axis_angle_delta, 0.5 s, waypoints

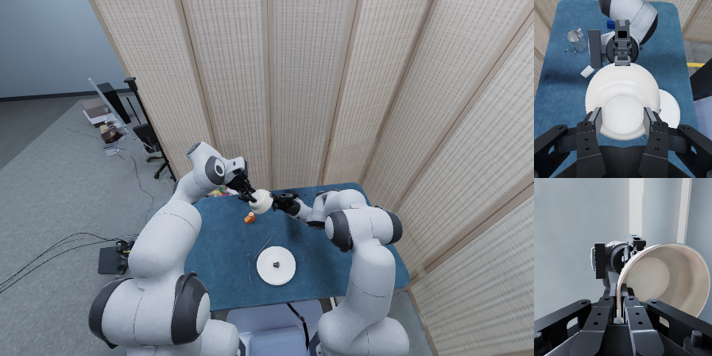R 503 1 396, -7 70 71, -8 71 -70, 4. L 494 86 424, 4 -55 -83, -100 -10 1, 46. Camera -114 17 1136, 71 0 -71, -2 -100 -3

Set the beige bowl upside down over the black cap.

right position: -0.1 0.1 -0.1; rotation: -0.37 -0.70 -0.62 0.5; gripper: 2.6
left position: 0.1 -0.4 -0.3; rotation: -0.55 0.82 -0.16 0.5; gripper: 0.6
